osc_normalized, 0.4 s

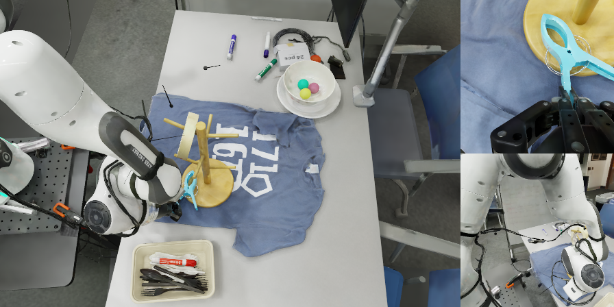R 466 -90 28, 35 36 -87, 72 -70 0, 5. Camera 597 -419 997, 4 44 -90, 100 -7 1

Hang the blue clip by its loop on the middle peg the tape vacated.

[-0.072, -0.074, 0.139, 0.001, -0.002, -0.008, 1.00]
